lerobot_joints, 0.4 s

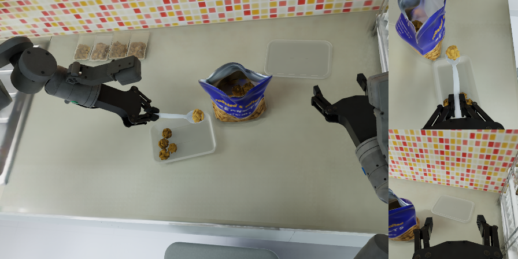R joints -1 8 33 -126 -8 49 55, 469 -328 215, 93 25 -27, 26 -96 3, 72. L joints -107 44 113 -93 -71 31 -45, 443 46 161, 3 -63 -78, -99 -12 6, 8. Camera 147 -205 778, 38 23 -90, 9 -97 -21
{"right_j1.pos": -1.2, "right_j2.pos": 8.4, "right_j3.pos": 33.4, "right_j4.pos": -125.8, "right_j5.pos": -8.1, "right_j6.pos": 49.3, "right_j7.pos": 54.5, "right_grip.pos": 100, "left_j1.pos": -107.2, "left_j2.pos": 43.9, "left_j3.pos": 112.9, "left_j4.pos": -93.0, "left_j5.pos": -71.4, "left_j6.pos": 31.1, "left_j7.pos": -45.1, "left_grip.pos": 12}

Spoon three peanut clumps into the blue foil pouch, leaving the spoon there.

{"right_j1.pos": -1.2, "right_j2.pos": 8.4, "right_j3.pos": 33.4, "right_j4.pos": -125.8, "right_j5.pos": -8.1, "right_j6.pos": 49.3, "right_j7.pos": 54.5, "right_grip.pos": 100, "left_j1.pos": -114.2, "left_j2.pos": 32.3, "left_j3.pos": 108.6, "left_j4.pos": -80.4, "left_j5.pos": -64.5, "left_j6.pos": 30.6, "left_j7.pos": -57.3, "left_grip.pos": 0}
